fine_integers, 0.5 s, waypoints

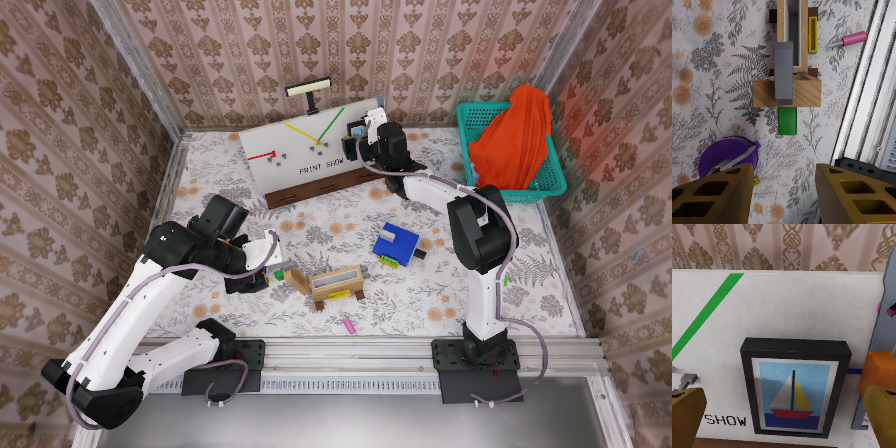R 547 -51 189, 88 35 -32, 37 -93 1, 91. L 131 180 227, 17 -37 -91, -96 -27 -7, 34. Camera -165 4 949, 49 2 -87, 0 -100 -3
54665,-5133,18881,-23439,-4538,-16913,9101,13066,18006,22697,22972,-17598,5463,3380

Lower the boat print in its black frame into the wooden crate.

55833,-5421,18493,-23499,-3757,-17340,9244,13079,18010,22718,22978,-17588,5473,3442
